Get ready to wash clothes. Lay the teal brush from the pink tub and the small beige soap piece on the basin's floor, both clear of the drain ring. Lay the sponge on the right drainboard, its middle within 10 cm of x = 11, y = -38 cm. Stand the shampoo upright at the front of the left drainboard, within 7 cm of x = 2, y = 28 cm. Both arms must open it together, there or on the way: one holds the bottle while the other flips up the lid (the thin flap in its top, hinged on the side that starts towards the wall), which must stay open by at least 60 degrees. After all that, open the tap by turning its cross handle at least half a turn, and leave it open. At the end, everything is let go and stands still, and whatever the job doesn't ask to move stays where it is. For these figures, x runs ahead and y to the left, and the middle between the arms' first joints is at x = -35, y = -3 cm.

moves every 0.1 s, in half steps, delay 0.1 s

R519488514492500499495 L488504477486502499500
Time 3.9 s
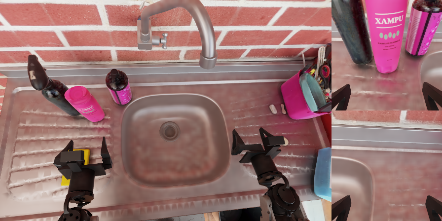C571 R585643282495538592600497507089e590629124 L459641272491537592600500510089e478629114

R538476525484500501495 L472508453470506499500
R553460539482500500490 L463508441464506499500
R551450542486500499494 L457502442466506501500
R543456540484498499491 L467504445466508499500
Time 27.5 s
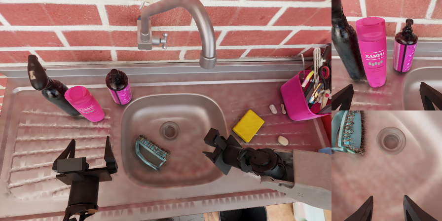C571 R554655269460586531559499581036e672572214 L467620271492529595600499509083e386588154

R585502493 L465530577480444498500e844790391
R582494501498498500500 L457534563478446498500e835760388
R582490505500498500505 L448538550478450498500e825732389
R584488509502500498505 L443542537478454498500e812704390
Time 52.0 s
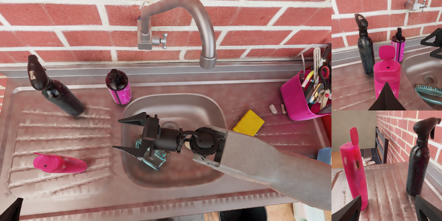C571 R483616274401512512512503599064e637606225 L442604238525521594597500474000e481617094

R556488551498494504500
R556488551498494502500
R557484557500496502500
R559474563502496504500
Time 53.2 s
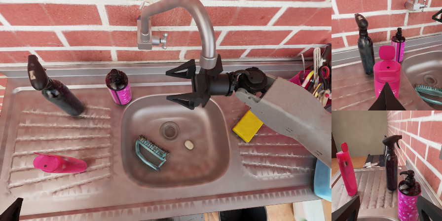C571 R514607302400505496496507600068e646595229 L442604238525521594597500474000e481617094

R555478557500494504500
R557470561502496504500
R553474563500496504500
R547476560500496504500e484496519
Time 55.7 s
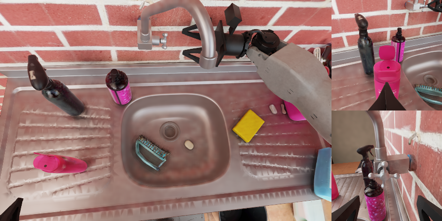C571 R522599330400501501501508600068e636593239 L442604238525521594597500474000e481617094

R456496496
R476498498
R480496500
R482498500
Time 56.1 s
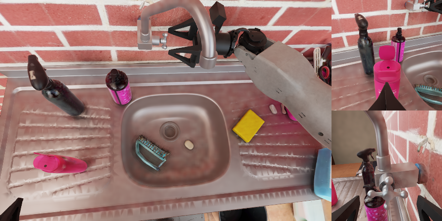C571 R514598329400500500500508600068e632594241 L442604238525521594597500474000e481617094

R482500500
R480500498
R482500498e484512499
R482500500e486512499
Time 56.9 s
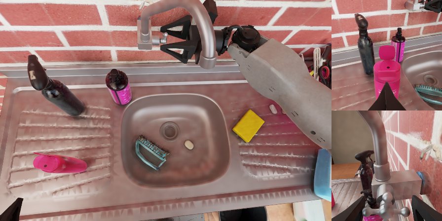C571 R509596329400500499499507600053e628595242 L442604238525521594597500474000e481617094

R500504504500502500460
R500504504500502500460
R500504504500502500460
R500504504
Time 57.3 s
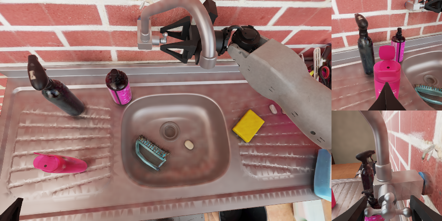C571 R509596329400500499499507600051e628596242 L442604238525521594597500474000e481617094

R500504504
R500504504
R500502504
R500502504
R500502502
R500502504
R500502504
R500502504
R500504504
R500504502
R500502502
R500502504
R500502504530502501490
R500502502562502499490
R500502504576502498490
R500504504574502498490
R500508504575502496490e494508496
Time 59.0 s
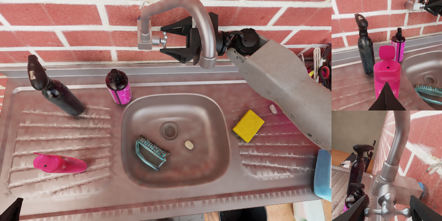C571 R509596328400498499500466594052e629596242 L442604238525521594597500474000e481617094

R499508506573502494490e490512495
R499506506567502496490
R499506506560502497490
R499508508555502495490
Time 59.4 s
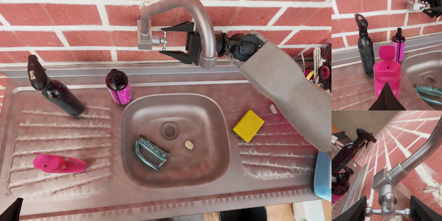C571 R509597328400498499501424565052e628597241 L442604238525521594597500474000e481617094

R499508508551502494490
R499508508547504494490
R499508510545504494490
R499508510537504493490
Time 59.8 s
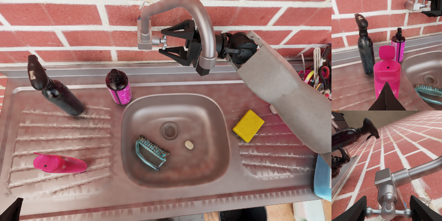C571 R509597328400497499502406533052e626600240 L442604238525521594597500474000e481617094

R499506510531504493490
R499506510535504493490
R499504510541504491490
R499504510541504491490e505488508
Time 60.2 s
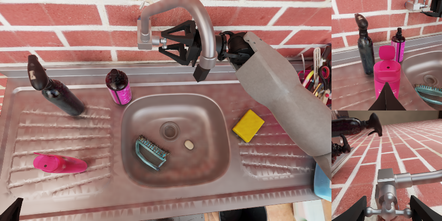C571 R509597327400497499503400509052e623603238 L442604238525521594597500474000e481617094

R501504512543502492490e511480515
R503498514547504492490
R501500512547504492490
R501502512553506492490e519470518
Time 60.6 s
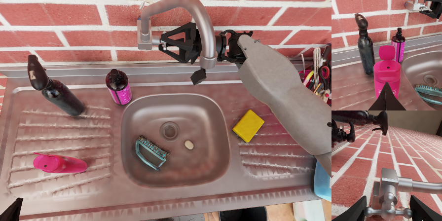C571 R509598327400497498504402480052e624602239 L442604238525521594597500474000e481617094

R501502512557506493490e528460522
R501494516567506492490
R503496516573506492490
R503498514579506493490
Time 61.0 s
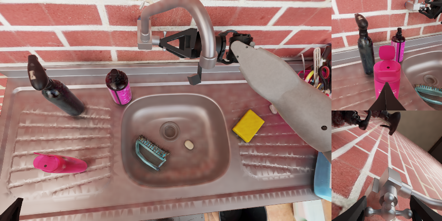C571 R509598328400497498503418443052e627598241 L442604238525521594597500474000e481617094

R501494514579506495490
R501492514579506495490
R501490512579506497490
R499490512578506499490
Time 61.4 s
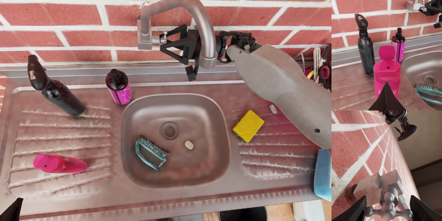C571 R509599328400500499501460408052e629595243 L442604238525521594597500474000e481617094

R501490510578504501490
R499488508576504500490e517464517
R499488508574504500490e522454522
R501486508546502498490
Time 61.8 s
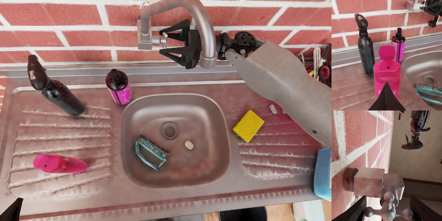C571 R508599329400500501499513401052e630592244 L442604238525521594597500474000e481617094

R503484508516502499490
R501486506
R500490504
R500490504
R500490504
R500490504
R500492504
R500492502
R500494502
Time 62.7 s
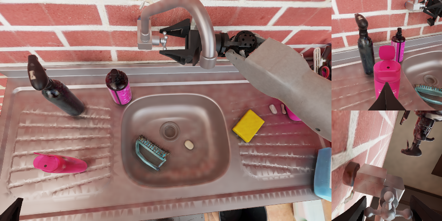C571 R509599329400501501500526403052e632588246 L442604238525521594597500474000e481617094

R500494502
R500494502
R500494502
R500496502
R500496502
R500496502
hold
R500496502
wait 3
R500498500500500502519
R500498500500500500519
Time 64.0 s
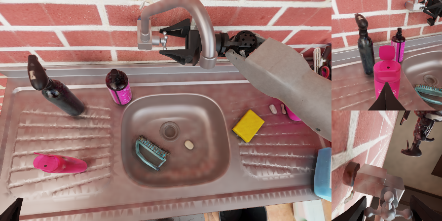C571 R509599329400502501500526403052e632588246 L442604238525521594597500474000e481617094

R500498500500500500518
R502514498
R502520496
R500516496
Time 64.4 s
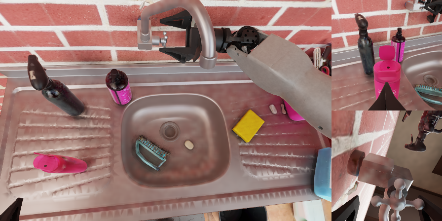C571 R508595330400499501498528404069e632587246 L442604238525521594597500474000e481617094

R500514496
R522510498
R540506497
R548502502
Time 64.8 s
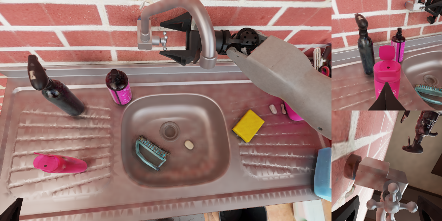C571 R510597329400500500500527404069e633587246 L442604238525521594597500474000e481617094

R534500503e534460507
R526496502e529452513
R524490504
R527470514
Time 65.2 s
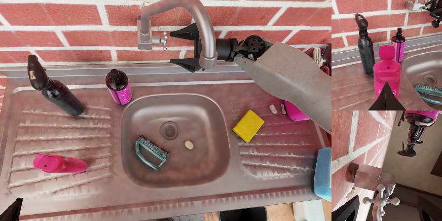C571 R516602328400502500501525403069e638583245 L442604238525521594597500474000e481617094

R523476512
R520492504e518472506
R516498499e517468508
R518496502
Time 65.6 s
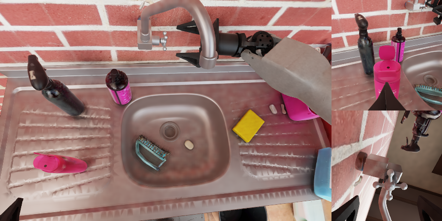C571 R520600329400501501500525403069e641580245 L442604238525521594597500474000e481617094

R517476511
R511480509
R504490502
R500494500
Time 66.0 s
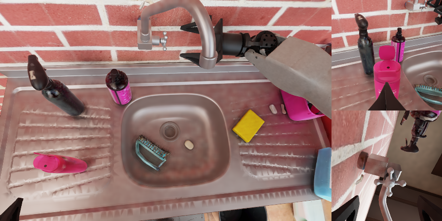C571 R522598330400501501499526404069e643577246 L442604238525521594597500474000e481617094

R500494500
R500494502
R502494502
R500496500
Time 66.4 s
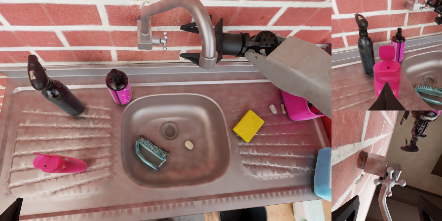C571 R522598330400501501499526404069e643577246 L442604238525521594597500474000e481617094

hold
hold
hold
hold
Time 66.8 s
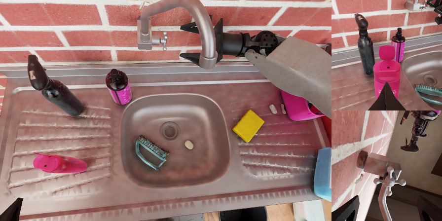C571 R522598330400501501499526404069e643577246 L442604238525521594597500474000e481617094

hold
hold
hold
hold
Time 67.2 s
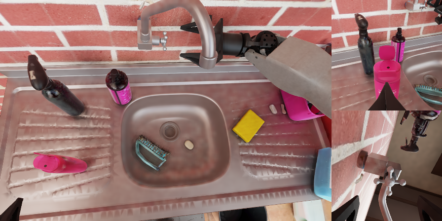C571 R522598330400501501499526404069e643577246 L442604238525521594597500474000e481617094

done
